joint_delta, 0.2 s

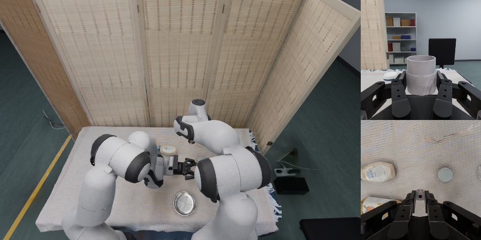R joints 18 7 -8 -123 3 130 -24, 541 -145 216, -1 3 -100, -23 -97 -3, 15. L joints -34 29 6 -136 -119 95 121, 381 -195 155, 0 -100 0, -100 0 0, 45. Camera -125 -69 1141, 67 0 -74, 3 -100 3

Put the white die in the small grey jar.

R496397498383462519509485 L500500500500500500500460
